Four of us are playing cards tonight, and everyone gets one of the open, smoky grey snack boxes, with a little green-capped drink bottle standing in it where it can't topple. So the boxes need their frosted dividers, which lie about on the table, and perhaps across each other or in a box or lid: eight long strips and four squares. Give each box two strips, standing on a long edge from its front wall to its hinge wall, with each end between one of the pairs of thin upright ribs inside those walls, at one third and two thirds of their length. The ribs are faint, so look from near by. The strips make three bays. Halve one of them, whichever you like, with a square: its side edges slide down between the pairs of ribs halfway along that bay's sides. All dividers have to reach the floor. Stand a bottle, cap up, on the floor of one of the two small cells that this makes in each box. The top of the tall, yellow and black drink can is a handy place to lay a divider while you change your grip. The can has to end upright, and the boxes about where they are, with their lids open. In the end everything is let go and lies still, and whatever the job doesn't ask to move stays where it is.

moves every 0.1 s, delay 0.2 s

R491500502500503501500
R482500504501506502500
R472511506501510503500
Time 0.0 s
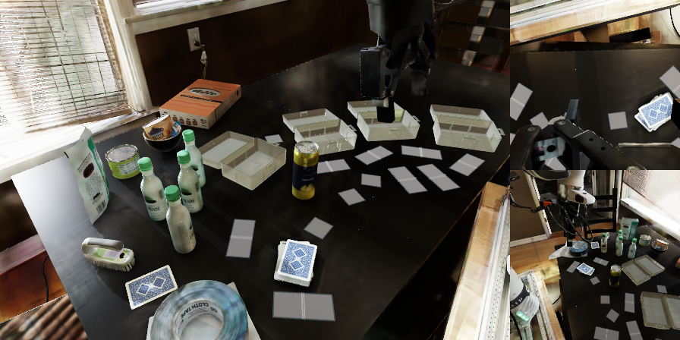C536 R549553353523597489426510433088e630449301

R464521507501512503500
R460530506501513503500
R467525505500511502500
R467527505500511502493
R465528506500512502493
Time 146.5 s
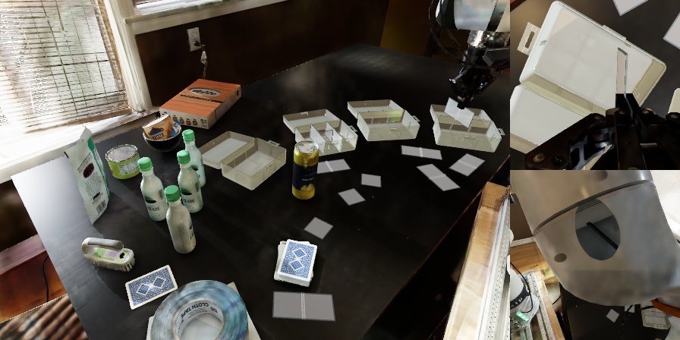C536 R645608465500600499402500481005e603472380

R499498498
R499498499
R499498499
R499498499
R499498499
R501500498
R503502497499500500495
R505504496498499500495
R507506496497499500495
R507509498
R507512499
R507511501
R506513502
R505513503
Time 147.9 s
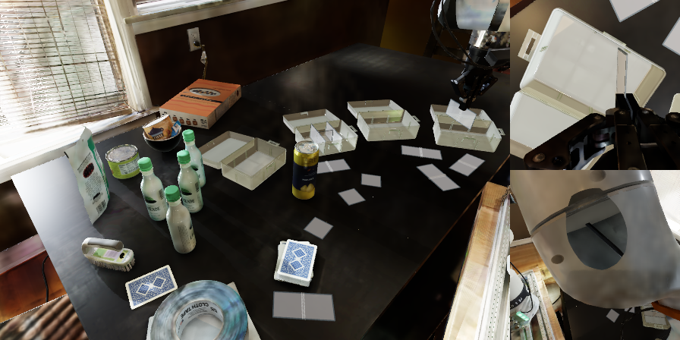C536 R645609463500600497402499481005e603472380

R505512504
R505510505
R505509506
R504507506
R504507506
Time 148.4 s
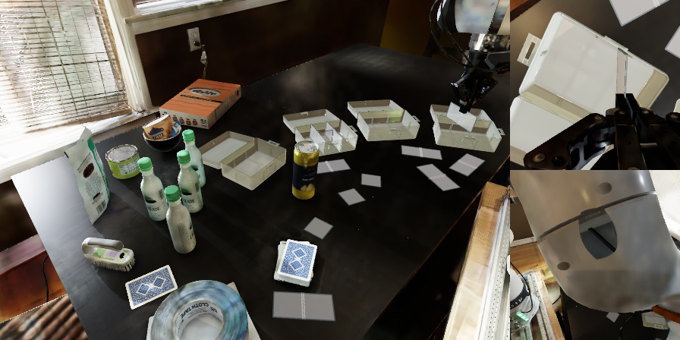C536 R646610462500600496402499480005e603473381

R504507505
R503507505
R502506504
R501504503
R500501502
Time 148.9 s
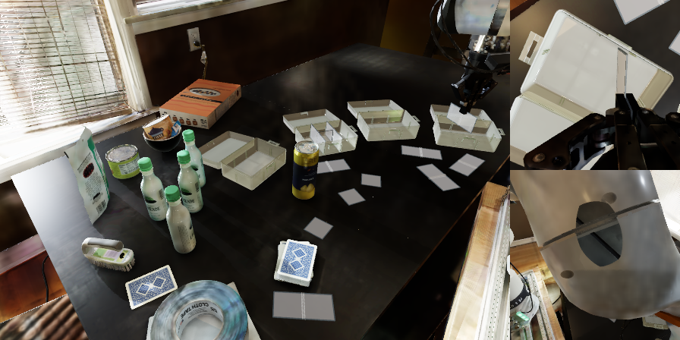C536 R647612463500600496402499480005e603474382

hold
hold
hold
hold
hold
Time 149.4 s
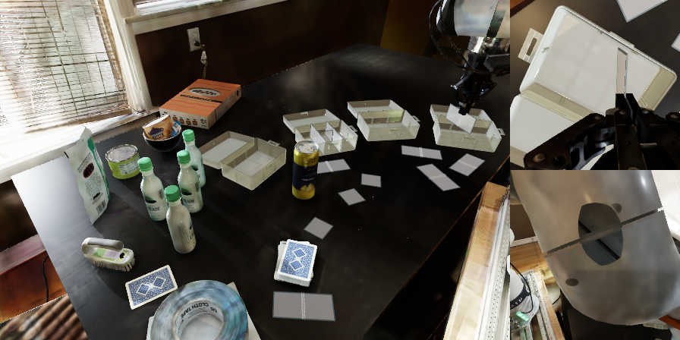C536 R647612464500600496402499480005e604475383

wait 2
R499499498
R499499498
R499500497500508500495
R498501497500515500495
R498501496500521500495
R499501496499525499495
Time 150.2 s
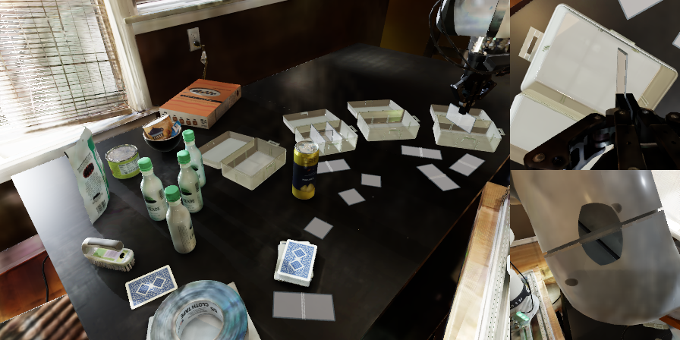C536 R647612464500600497402499482005e604475383

R500502496499526499495
R500502496498527498495
R500503497498527498495
R500503497497528498495
R500503496497520498495
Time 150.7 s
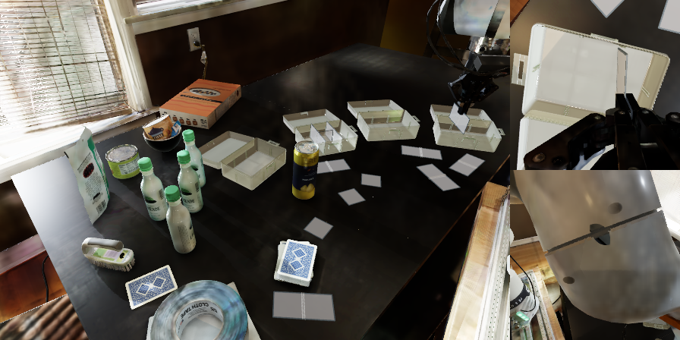C536 R646613464498600499401498511005e603475383

R501502496497513499495
R501502496497507499495
R502501496497504499495
R502501496497503499495
R502500496497503499495
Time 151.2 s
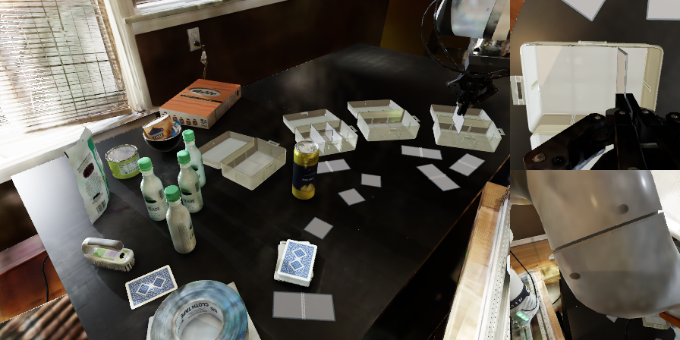C536 R645613464498600499404498529005e601476383

R500501497498502499495
R499500498
hold
hold
hold
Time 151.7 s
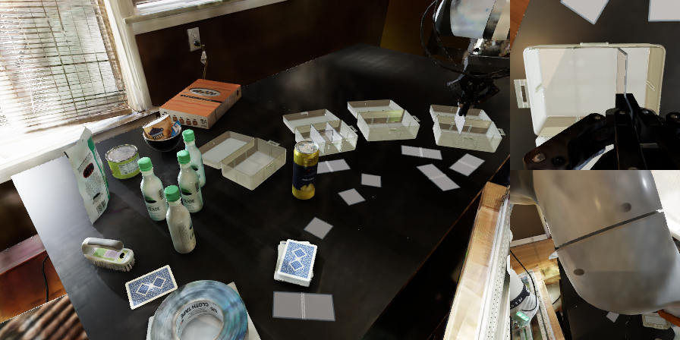C536 R646613463499600498405500531005e600476384

hold
hold
hold
hold
hold
R501500501
hold
hold
R501500500500499500495
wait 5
R501502500
R501503500
R501503500
R500503500
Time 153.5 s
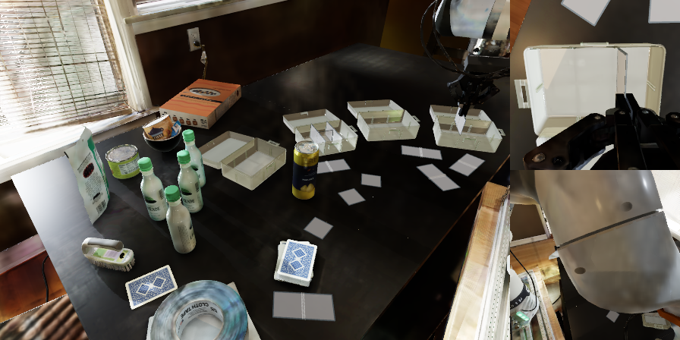C536 R646613463499600497405500531005e600476384

R500502501
R499502501
R499502501
R499502501
hold
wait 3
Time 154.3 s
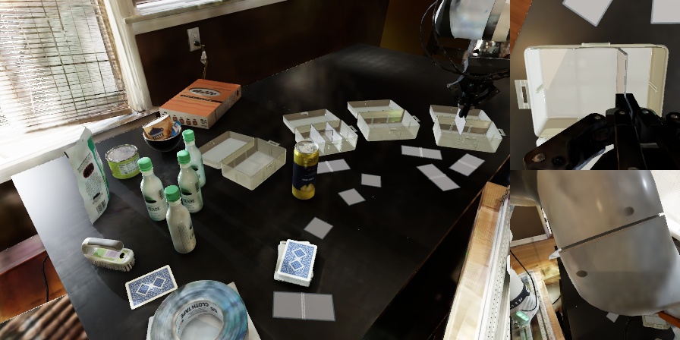C536 R646614463499600497405500531005e600477384

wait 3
R500501500
hold
R500502500
R500503500
R501503500
R501503500
R501504500
R501504501
R501504501
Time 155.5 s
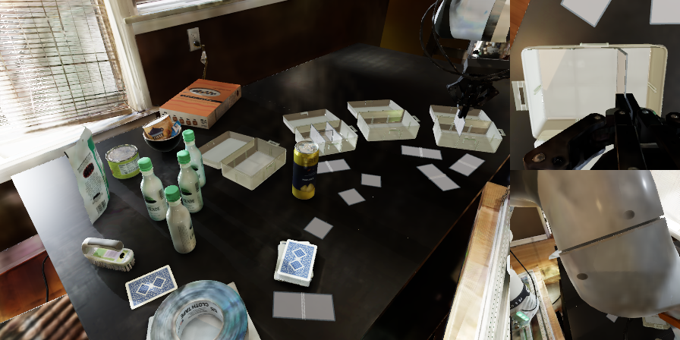C536 R646615463499600497405500531005e600477384

R501504501
R501505501
R501505501
R502506501
R502505502
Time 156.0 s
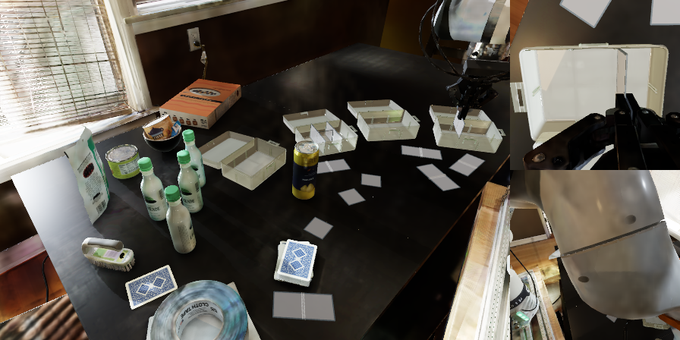C536 R646616463498600496405500531005e600477385

R502503502
R502502502
R501501502
R501501502
R501501502
